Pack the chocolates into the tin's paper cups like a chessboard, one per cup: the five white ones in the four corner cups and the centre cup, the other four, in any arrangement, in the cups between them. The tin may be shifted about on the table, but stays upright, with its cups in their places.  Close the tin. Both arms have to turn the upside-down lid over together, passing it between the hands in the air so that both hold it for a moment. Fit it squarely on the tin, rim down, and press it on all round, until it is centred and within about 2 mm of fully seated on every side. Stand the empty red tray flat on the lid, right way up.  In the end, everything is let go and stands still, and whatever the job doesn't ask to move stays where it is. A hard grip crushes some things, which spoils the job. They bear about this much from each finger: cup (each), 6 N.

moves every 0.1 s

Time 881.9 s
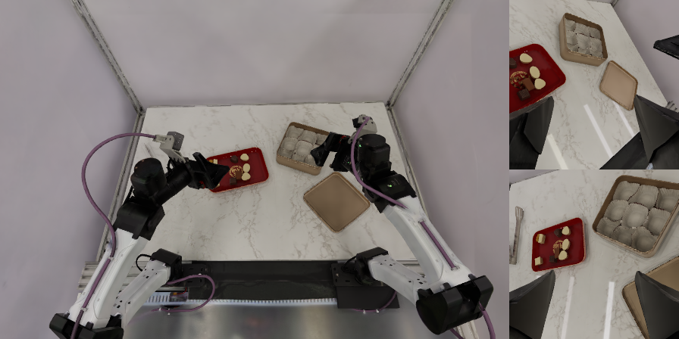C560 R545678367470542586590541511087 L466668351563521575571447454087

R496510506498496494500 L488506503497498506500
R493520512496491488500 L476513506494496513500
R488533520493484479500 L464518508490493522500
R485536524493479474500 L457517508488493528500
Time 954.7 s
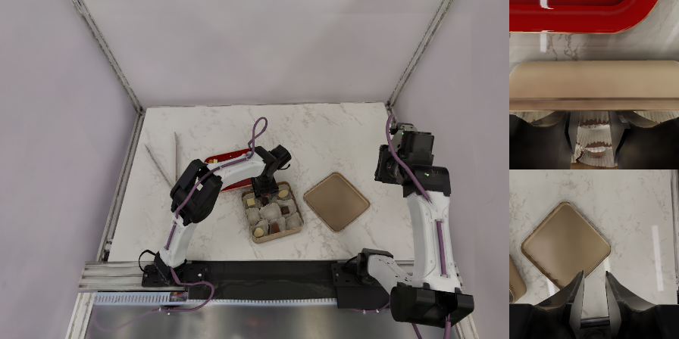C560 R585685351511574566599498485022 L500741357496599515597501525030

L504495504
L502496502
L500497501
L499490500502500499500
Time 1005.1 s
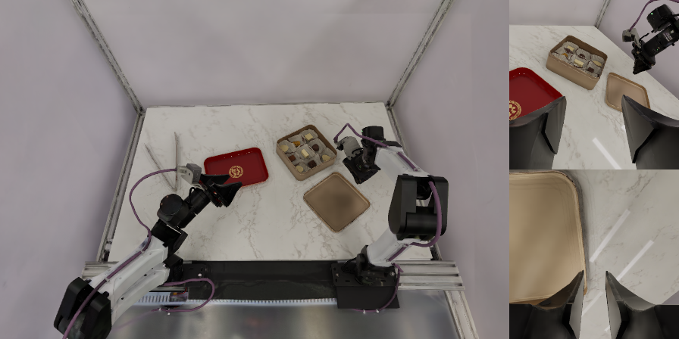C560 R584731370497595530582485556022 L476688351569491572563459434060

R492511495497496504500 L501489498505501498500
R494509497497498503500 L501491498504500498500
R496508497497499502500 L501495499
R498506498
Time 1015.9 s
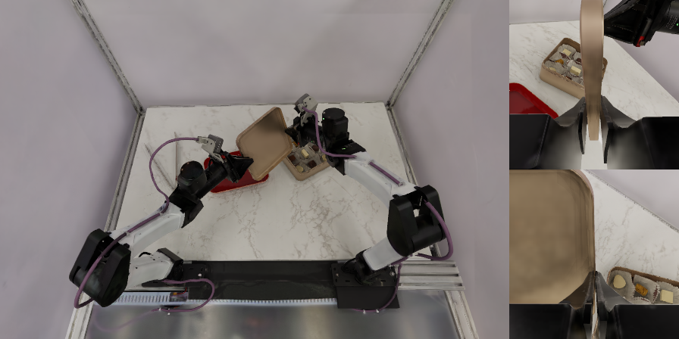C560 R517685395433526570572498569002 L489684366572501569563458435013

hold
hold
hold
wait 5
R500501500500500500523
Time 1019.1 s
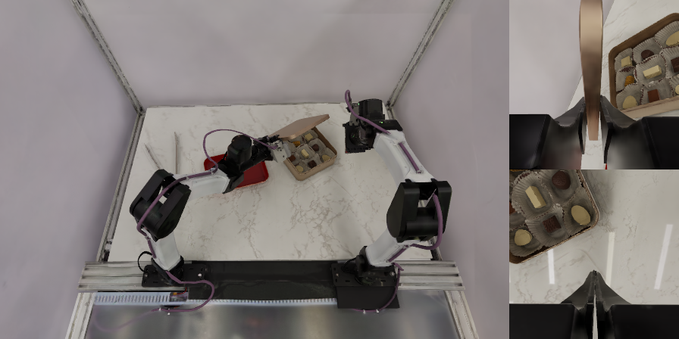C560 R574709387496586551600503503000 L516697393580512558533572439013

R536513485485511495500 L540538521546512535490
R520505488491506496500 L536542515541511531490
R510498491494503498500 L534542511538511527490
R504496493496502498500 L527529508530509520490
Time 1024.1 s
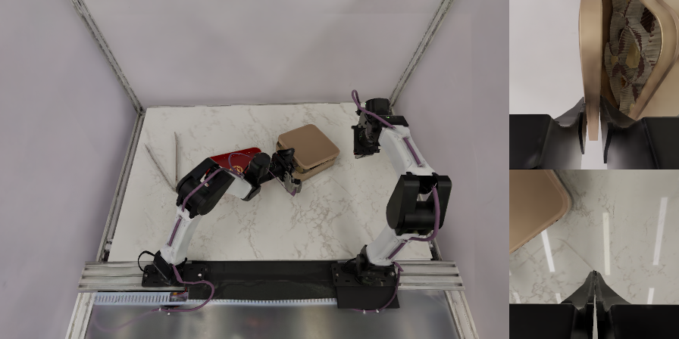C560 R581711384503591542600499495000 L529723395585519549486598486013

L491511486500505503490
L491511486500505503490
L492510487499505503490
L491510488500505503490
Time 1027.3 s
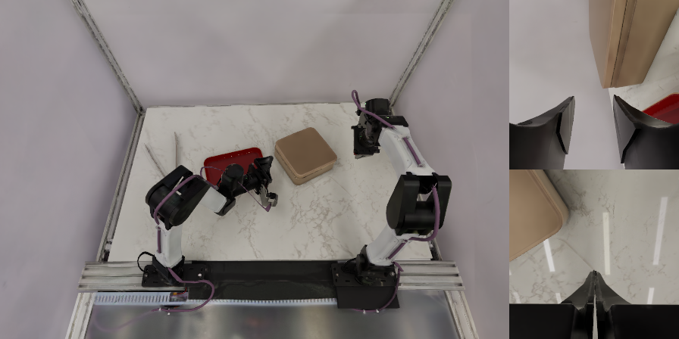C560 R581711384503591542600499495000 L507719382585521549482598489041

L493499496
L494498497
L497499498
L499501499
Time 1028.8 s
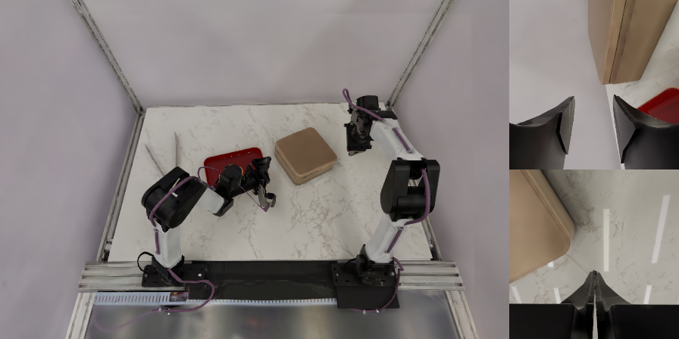C560 R577718393501592538600499499000 L506719381584522549483598486041

R472509563506491500500
R474509559505492500500
R475511555505492499500
R480509543504493499500 L502502502
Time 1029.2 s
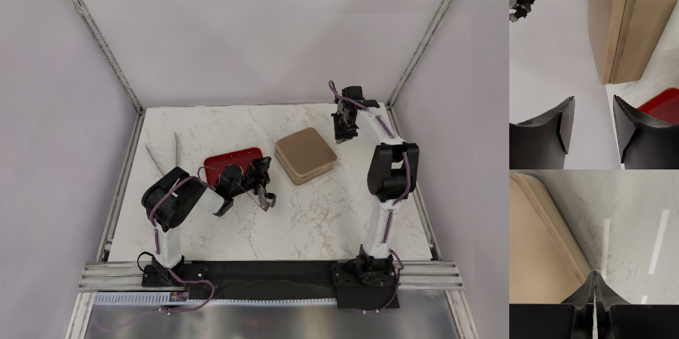C560 R570723410499591541600499505000 L506719381584522549483598486041

R484507531503494499500 L505503503
R489503518501496499500 L512507506500501500512
R493500512501497499500 L520511510500502500512
R494505507499497499500 L528514515501503500519
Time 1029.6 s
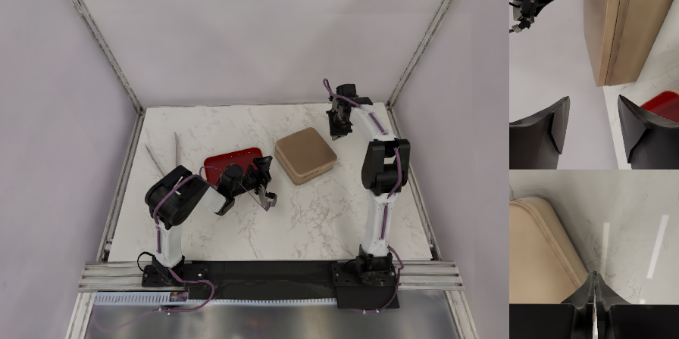C560 R568726415498591542600499507000 L506721382584523549482597485052

R494512504497497499500 L533512516502503499512
R492516503497497499500 L534510514502504499517
R491517502496496499500 L535509512502504499510
R487509500498495499500 L531504510503504498508
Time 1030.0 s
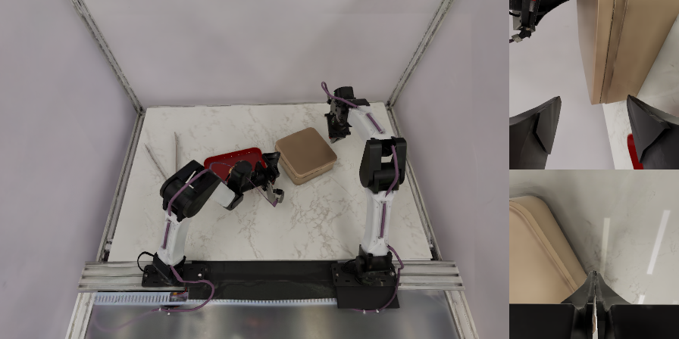C560 R568731415498592538600499507000 L515726388585523547482597486072

R485503499499495499500 L527503508503503499500
R483499498500494499500 L522502504502503499500
R482498497500494500500 L521500503502503499500
R483499495499494499500 L517500501502502499500
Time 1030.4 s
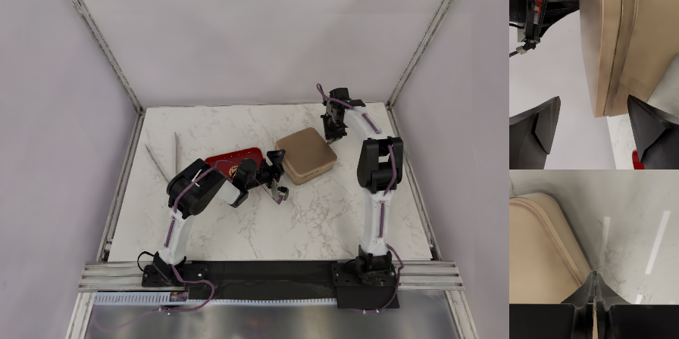C560 R564732415497593538600499510000 L519726390586521546483598487073

R484499494499495499500 L514501500
R488499494499496499500 L511503498
R489499495499496500500 L510502498
R496495498500498500500 L506498497
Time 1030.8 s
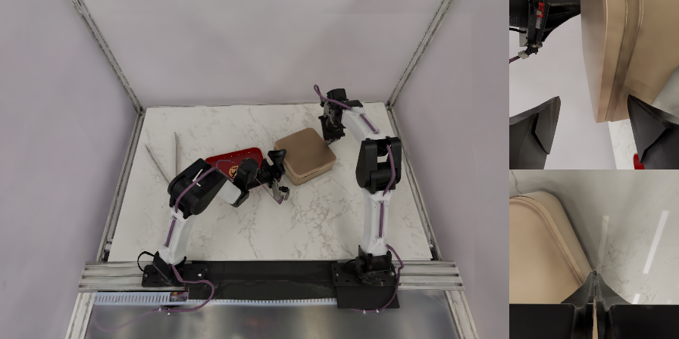C560 R563732414498593537599498511000 L520726390586521546483598488073

R502490502502499500500 L503494496
R503477502505499501500 L493488492501500499492
R503466502507499501500 L484483487501499499492
R500461501508499501500 L474478482501498499483
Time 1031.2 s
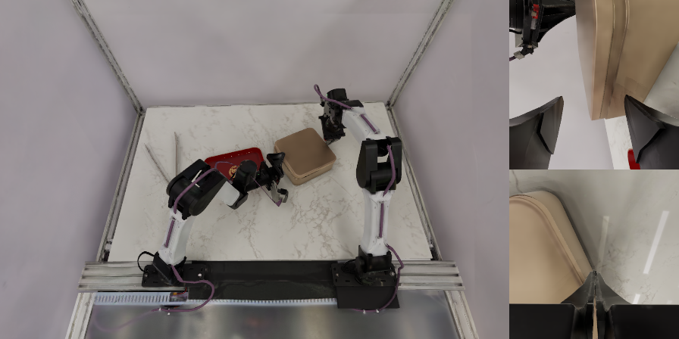C560 R563732414497593537599498511000 L518727389586522545482597486066

R499459502509499501500 L470470481503497498489
R499466501507499500500 L469470485503497498483
R499477500504499500500 L467477488502496499490
R499486499 L473485492501496500489
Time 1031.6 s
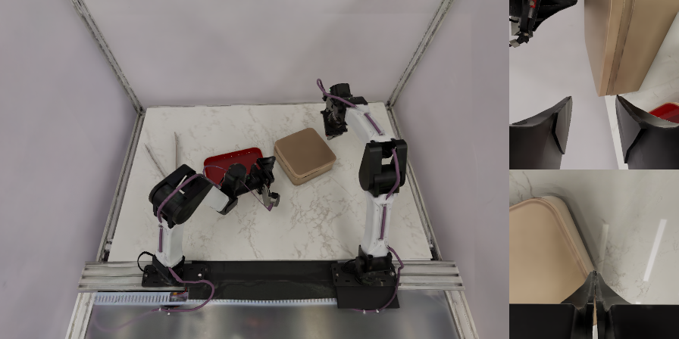C560 R563724415497590543599498511000 L509721382585523548482597486046

R499489499 L480491493501497500495
R499488499 L489494496
R499489500 L492496498
R499489500 L494494500
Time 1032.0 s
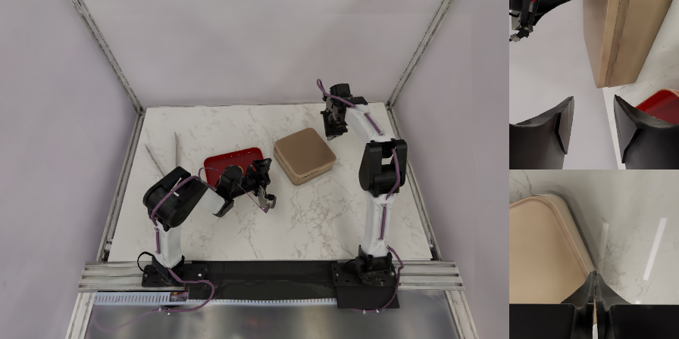C560 R563724414497591542599498511000 L506721381584523548482597485043

R499488501 L494493500
R499489502503499500500 L495493500
R500491502 L495493500
R500494502 L496492501
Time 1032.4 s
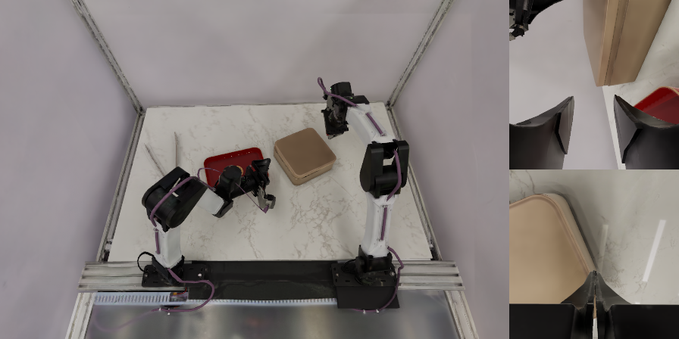C560 R563722414497590544599498512000 L505720380584523549482597485043

R500499502 L497494501
R499502502 L498497501
R500503502
R500503502
R500503502
R499503502
R499503502
R499503501
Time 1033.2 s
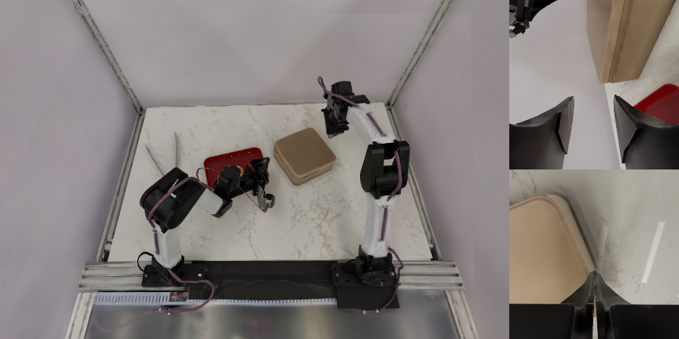C560 R563721414497590544599498512000 L504719381584522549482597486043

R500503501
R500503500
R500503500
R499503499
R500503499
R500504501498498502500 L503502501
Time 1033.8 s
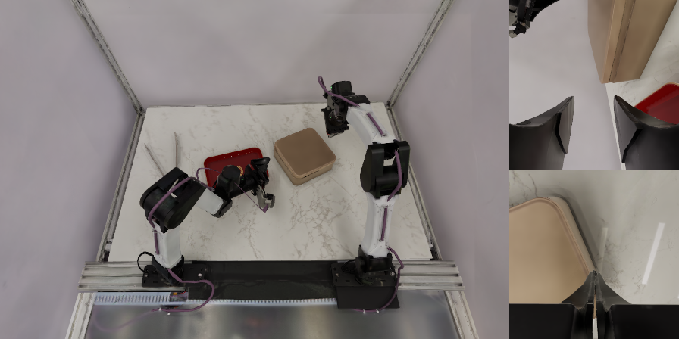C560 R563721415497589545599498512000 L504718381584522550483598486043

R500505503498497504500 L506504503
R499507507497492509500 L513508507499502500511
R501509510495489513500 L521512510499503500511
R501513511494487516500 L529516514499504500519
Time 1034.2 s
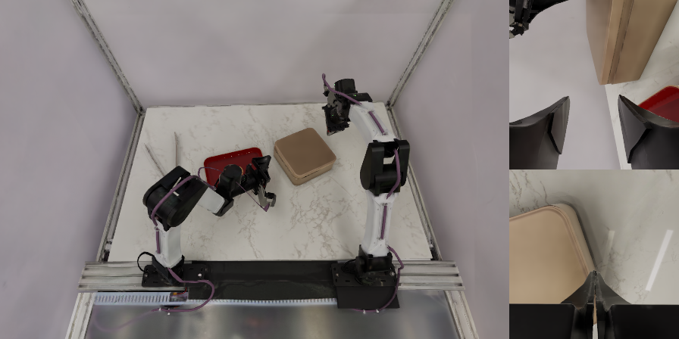C560 R563721418486588545598506518000 L506720383584522550482597486054

R500517508492486517500 L534517514500505500511
R496523500491489513500 L536515513500505500517
R492526495490491509500 L538514511500505499510
R489525489490494506500 L534510508501505499509
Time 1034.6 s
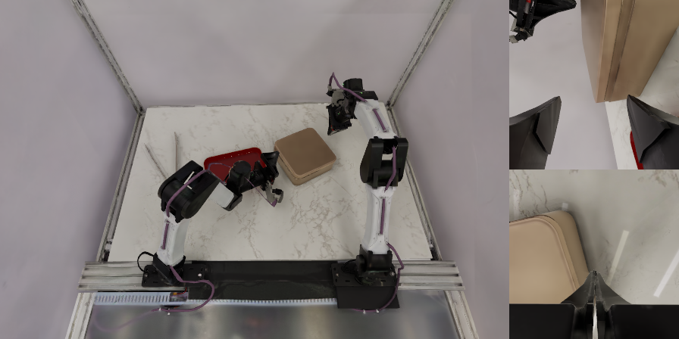C560 R564727422473588539595518525000 L514724388585522548482598487072

R490520490492495504500 L528509506500504499500
R488512490494496502500 L522507504500504499500
R486505490496496502500 L521504504500503499500
R485502489496496501500 L518504502500503499500
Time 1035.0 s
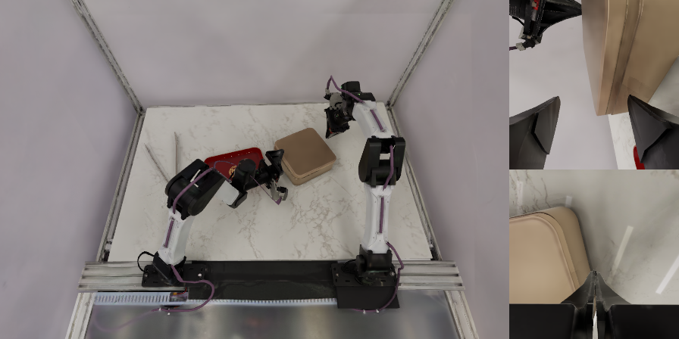C560 R562730420471589535594520527000 L518725390586520547483598488073

R483501488496495501500 L516505499500503500500
R484501487496495501500 L513506497499503500500
R485500487496496501500 L511506497
R486500486496496501500 L511506497
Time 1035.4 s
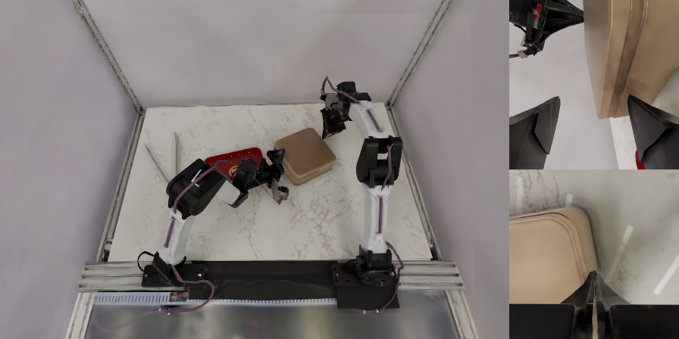C560 R559730420470589534594520529000 L519725390586520547483598489073

R487499485496496501500 L511506498
R489499486496497501500 L510505498
R491499487496498501500 L507503498
R499496491497499501500 L500498497
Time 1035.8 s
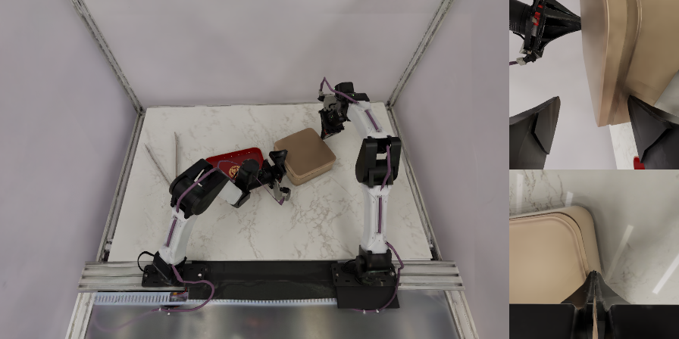C560 R558731419470589533593520530000 L521726390586520546483598489073

R505495494498501501500 L495493495
R506484494500501502500 L487488491500500500492
R506473495503501502500 L478483486500499500492
R503468494504501502500 L468478482500497500483
R502464493504500501500 L463471482501497499488
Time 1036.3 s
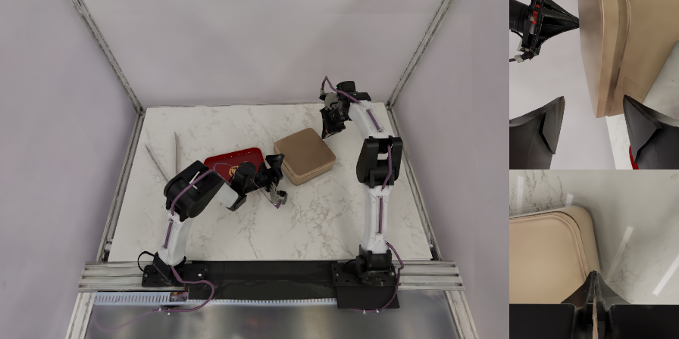C560 R559728420470589535593520530000 L517724385586522545482598487060

R500469492503500501500 L462474484501496499482
R499478492 L460482486500495500489
R499487491 L466491490499496501489
R499490491 L473496492498496501500
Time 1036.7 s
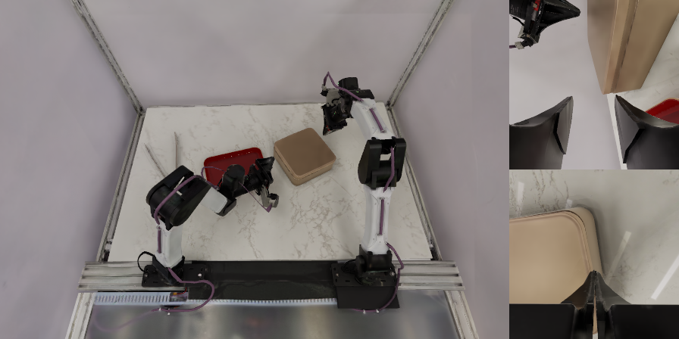C560 R559724420470588538593519531000 L508720381585522548482598487044

R499490492 L481497496
R499490492 L485498497
R499490492 L487498498
R499491495 L488498499
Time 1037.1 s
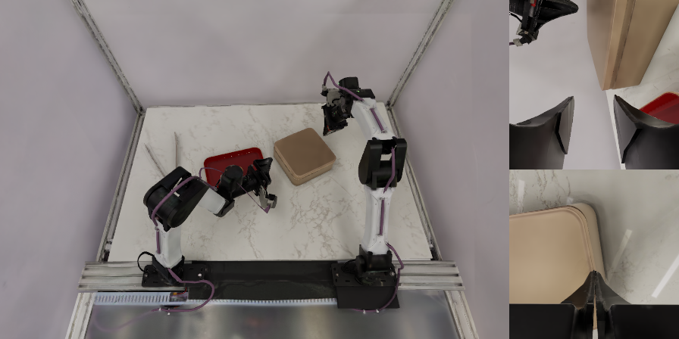C560 R559723419470588537593519531000 L507719381585522548482598487043

R499494497 L488498499
L488498499
R500505499 L490498500
R500506499 L494499500
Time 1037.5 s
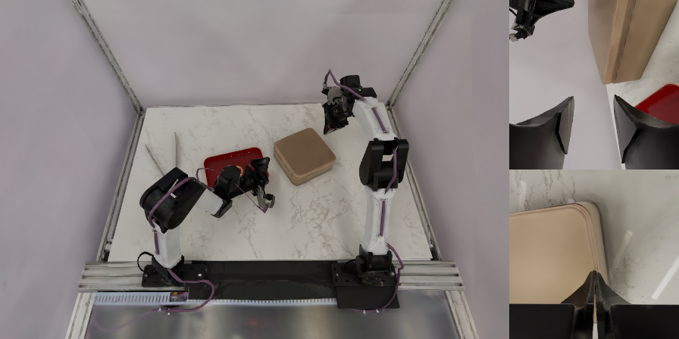C560 R558720418469587538593520531000 L505718380584522549483598487043

R500505500 L497502500
R501505500 L499504499
R500503501 L499503500
R501503501 L500501500
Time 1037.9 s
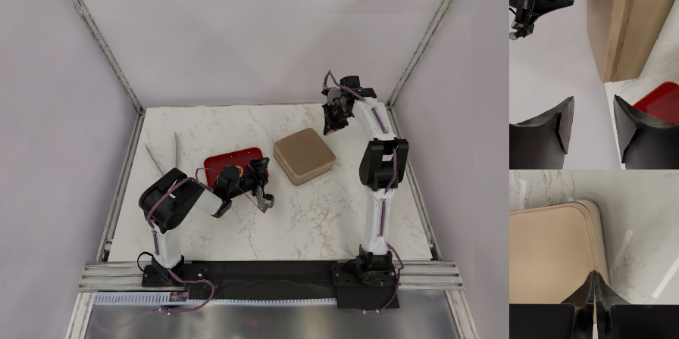C560 R558720417469588537593520531000 L504719380584523549482597486043

R500503501
R500503501
R500503501
R498504498499502497500
R497506495497503494500
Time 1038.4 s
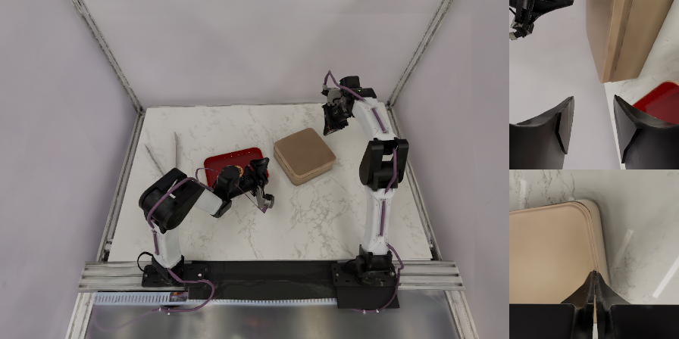C560 R559721417469588536593520530000 L504719380584523549482597486043

R492510487495507486500
R489510481493511479500
R487510478492511478500
R490503481494510480500
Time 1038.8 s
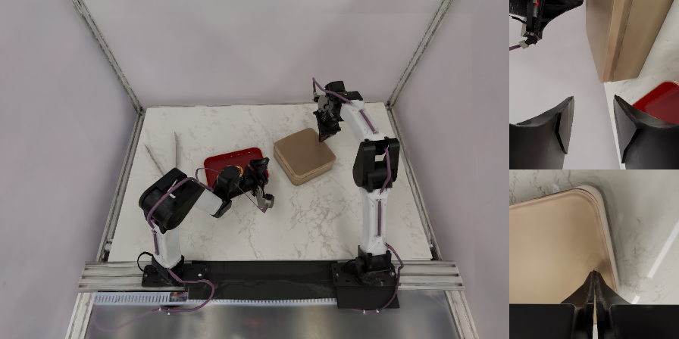C560 R553726412484594531597509524000 L504719380584523550482597485043

R501503489496508485500
R510505495496507489500
R513508499497506492500
R511510500497504494500
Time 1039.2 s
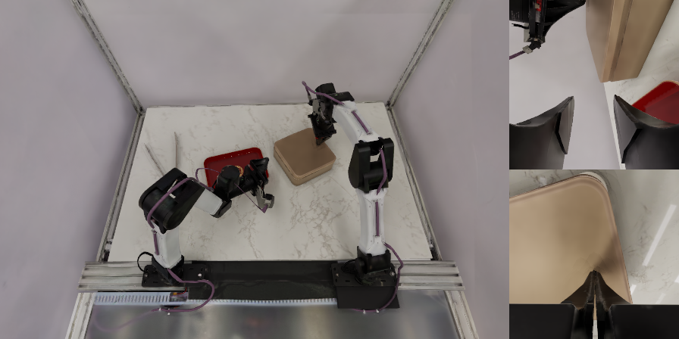C560 R552726410492596528598502520000 L504719380584523550482597485043

R509514500497503495500
R508516498496502496500
R508513498496502496500
R508510498497502496500
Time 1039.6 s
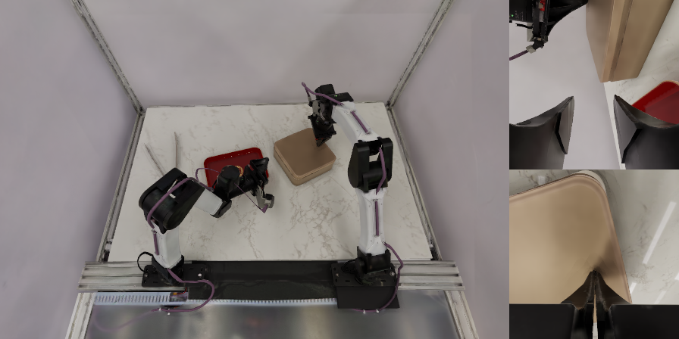C560 R552728409493596527598502519000 L504719380584523550482597485043

R507498500500502497500
R507486503503502497500
R480481511507496498500
R453477519511491499500
R435482526513488500500
R422497526511486501500
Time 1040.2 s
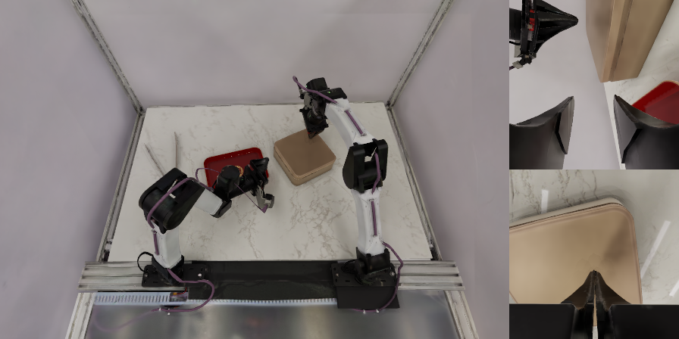C560 R540720415489592537596501527000 L504719380584523550482597485043

R447518515504490499500
R478528508499496497500
R501524503497501496500
R509514506499503497500
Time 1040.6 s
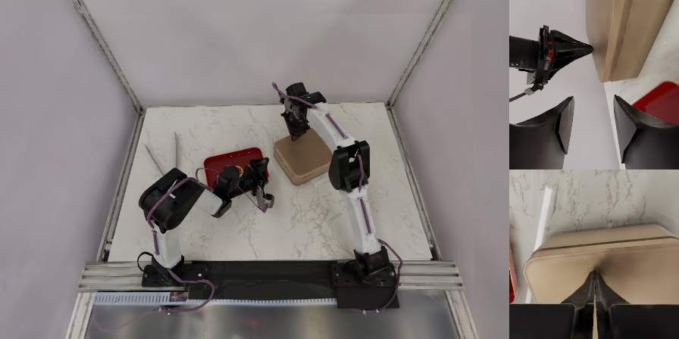C560 R528726416485592536594501535000 L504719380584523550482597485043

R508512504499502497500
R506515501498502497500
R505514501498501497500
R505513501498501497500
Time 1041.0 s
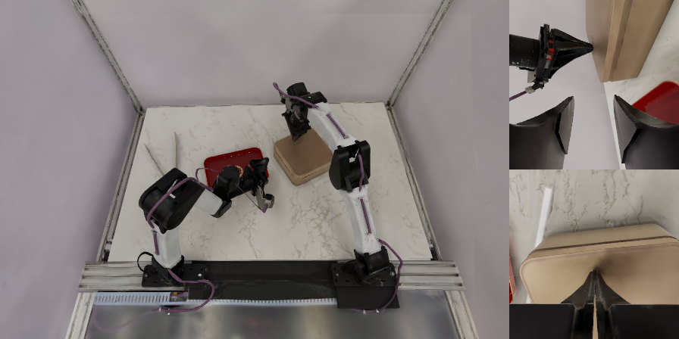C560 R529727416486592536594501535000 L504719380584523550482597485043

R505495504502501498500
R503476506506501500500
R495475480502498498500
R486474453497494496500
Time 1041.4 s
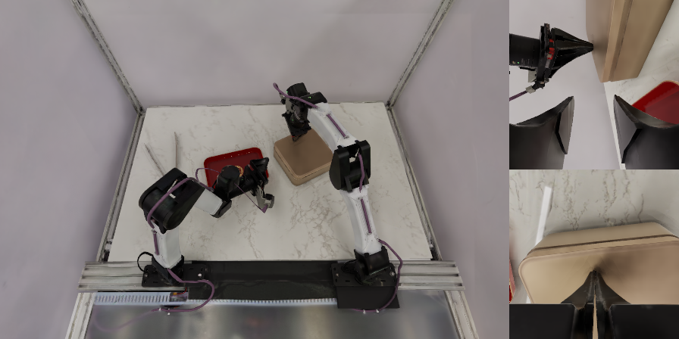C560 R529727414486593534594501535000 L504719380584523550482597485043

R480484434493490494500
R472495430491487493500
R478505453493491494500
R491513477495495495500
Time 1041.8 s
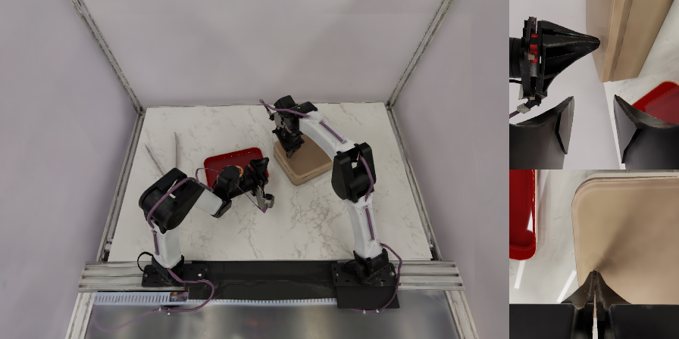C560 R520726394487596523589501546000 L504719380584523550482597485043

R502512495497500496500
R508512501498502496500
R508515499497501496500
R508519496496501495500
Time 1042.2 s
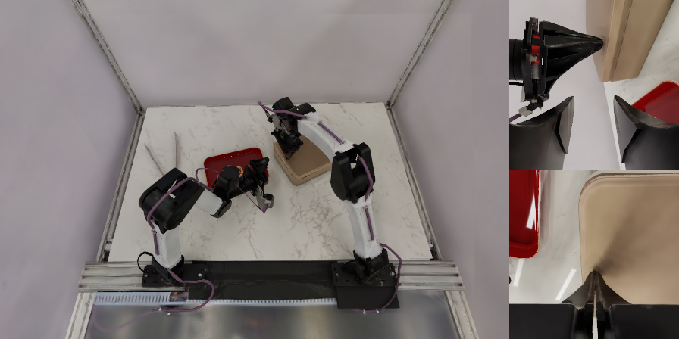C560 R520726394487597522589501547000 L504719380584523550482597485043

R508519496496501495500
R507517498496501495500
R506514500497501496500
R506512500498501496500
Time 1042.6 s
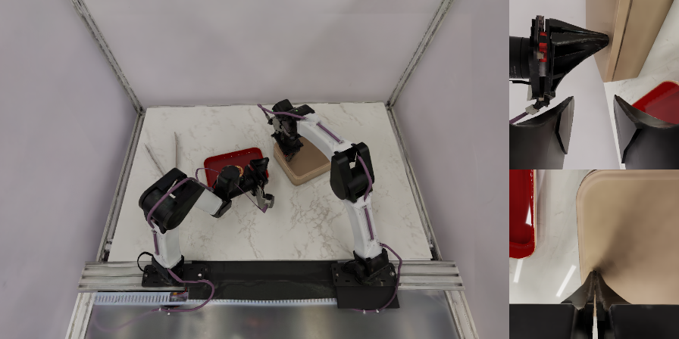C560 R521728393488597520589501547000 L504719380584523550482597485043

R505509501498501496500
R506510501498501496500
R505509501498501496500
R505509500499501497500
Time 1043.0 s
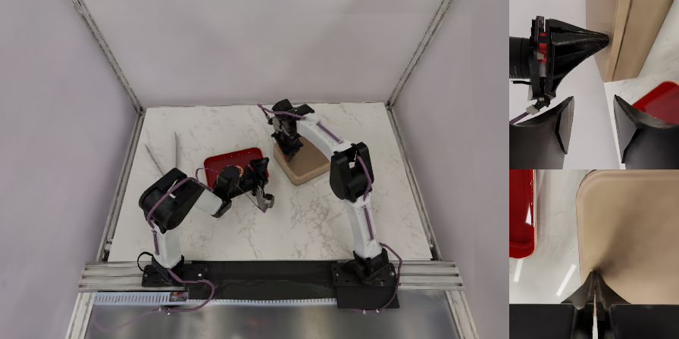C560 R521728393488597520589501546000 L504719380584523550482597485043

R505509501499501497500
R505509500499500497500
R505509500499500497500
R505508500
R505508500
R505508500
R505508500
R505508500
R505508500
R504491503503500499500
R502475505507500501500
R529473497505506500500 L500489500502500499500
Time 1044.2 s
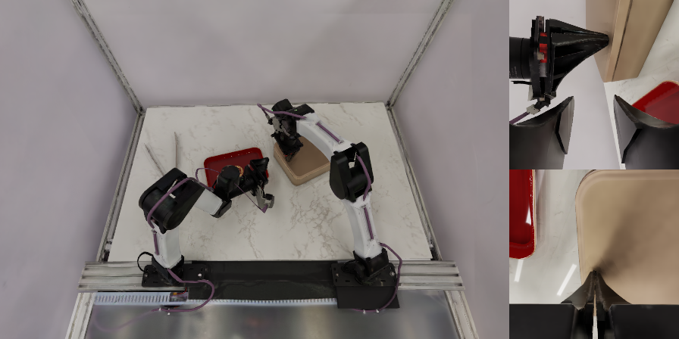C560 R521728393489597520589501546000 L504719380584523550482597485042

R556472488502511498500 L500477500
R575481481497515497500 L499464500
R580489479494516496500 L498458499499499500500
R549492487497510499500 L494478497489495503500
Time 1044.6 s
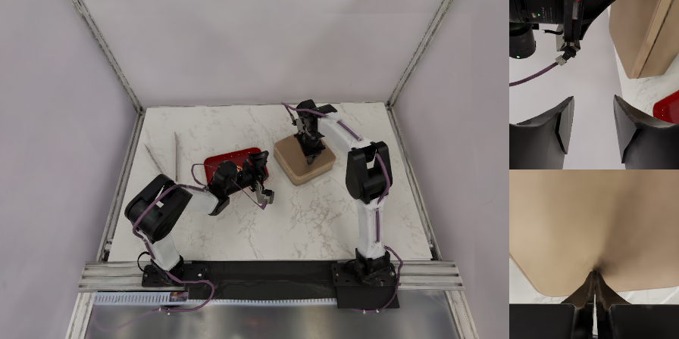C560 R544729389497599515595498530000 L503705380584517551486599490042

R519496489498503500500 L489503495478491506500
R501499492498499500500 L483532492467486509500
R495502492498497500500 L481550489461484511500
R496506490497497500500 L480553487459481512500
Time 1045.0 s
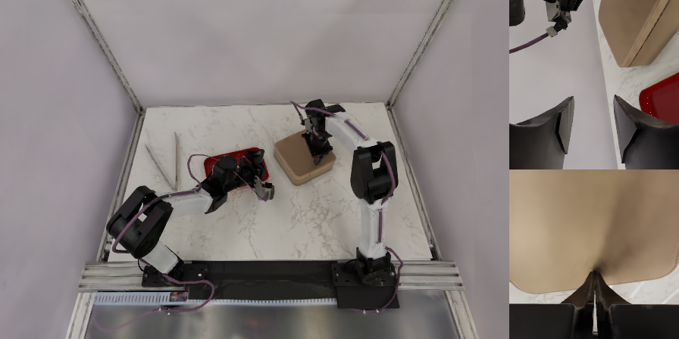C560 R548729388498599514596498527000 L499706379578531555485593468042

R496509488495497500500 L479548487460479512500
R496509488495497500500 L479541488462476512500
R496508488495497500500 L479536487464475512500
R496501488498497500500 L478535486466473514495
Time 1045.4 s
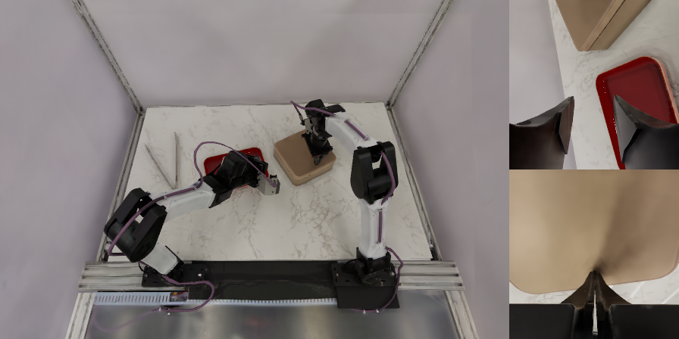C560 R548729388498599514596498527000 L496712377565552555487580441042

R496493489500497501500 L475537484466471515495
R496476488504497502500 L472542482467468518486
R496459488508497504500 L469548480466466521489
R499444484513498505500 L462555475468463525487
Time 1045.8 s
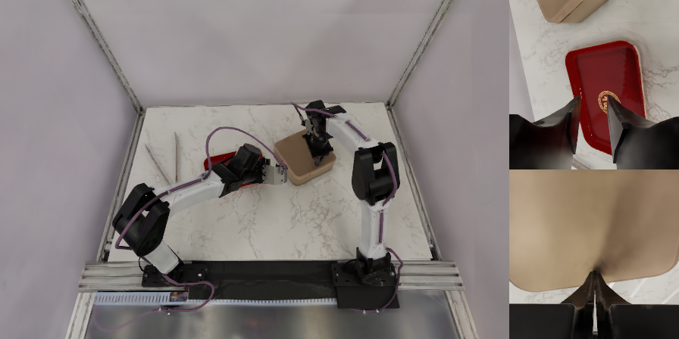C560 R548728387499599515596497527000 L492717375542574553501558419028

R501429483518498506500 L456556471470461527494
R506425478522499507500 L455552470476465526500
R510429475523500507500 L456546471481470524500
R513441472522501507500 L465531477487480518500
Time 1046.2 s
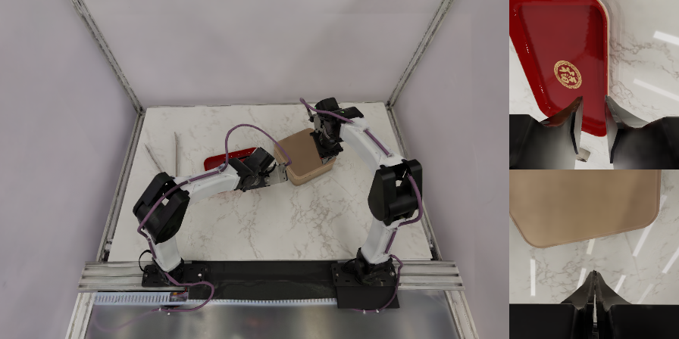C560 R551711378496596529597496526000 L483730369512589544517542411023

R515450473522502507500 L476518484492488512500
R515454476523504507500 L486510490495494508500
R514455477525504507500 L491508494496497507500
R513453478526504508500 L492507494496498506500
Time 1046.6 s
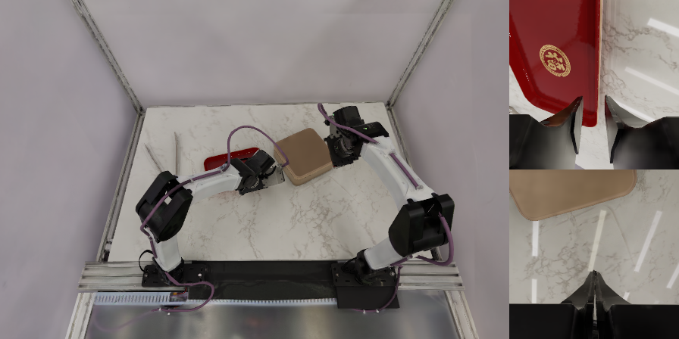C560 R557703370495591541598496521000 L480731367505590542522540411023

R514452477526504508500 L493507495497499506500
R516454476523504507500 L494508495497499506500
R516456474521503506500 L495508495497500505500
R512464478516502505500 L497505497498500503500
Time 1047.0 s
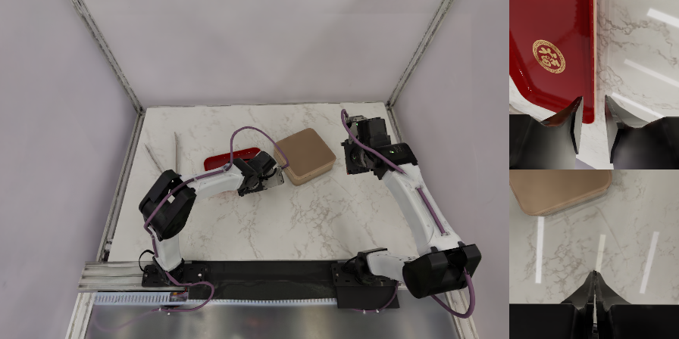C560 R565690360495580560599496513000 L478733366500592540521539410023

R509472481511500505500
R502483487507498504500 L500498501
R497490491504497503500 L501498501
R493492494504495503500 L501498501
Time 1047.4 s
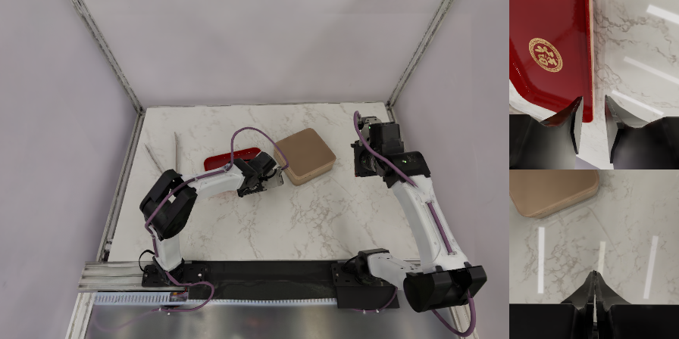C560 R568687358498577564600496509000 L478734365499592539520538410023

R492491495504495503500 L502498501
R492491496505495503500 L502498501
R492490496505495503500 L501498501
R493491496505495502500
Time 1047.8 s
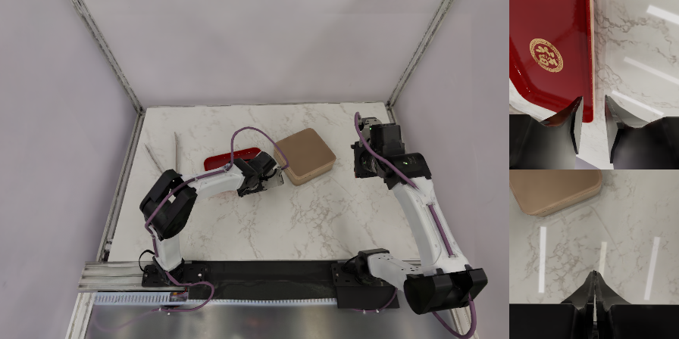C560 R567686357495576564599497510000 L478733366499592539520538410023

R495492499504497502500
R497496501502498501500
R498500503
R499501503
